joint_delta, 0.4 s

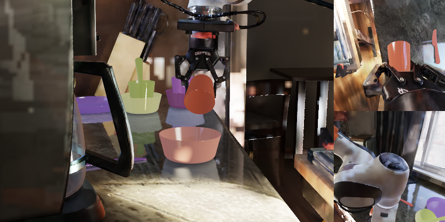R joints 10 -10 -47 -145 7 135 57, 368 -226 74, 6 22 -97, 99 -15 2, 66. Camera 479 1007 271, -2 -98 -19, -100 2 0

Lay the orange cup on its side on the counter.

R488720443632838250199460
